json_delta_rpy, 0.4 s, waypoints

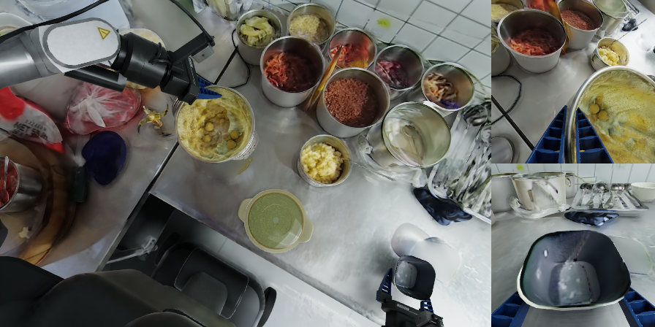R 311 -464 33, 93 11 -36, 12 -99 0, 89. L 465 224 237, 39 -61 -69, -67 -70 24, 10. Camera 223 4 839, 20 11 -97, 49 -87 0

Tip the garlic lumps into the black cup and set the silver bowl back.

{"right": {"position": {"x": 0.8, "y": 0.3, "z": 0.3}, "rotation": {"roll": 0.1, "pitch": 0.0, "yaw": -0.2}, "grip": 0.48}, "left": {"position": {"x": 2.0, "y": -44.7, "z": -20.0}, "rotation": {"roll": 10.5, "pitch": -18.3, "yaw": -14.6}, "grip": 0.00}}
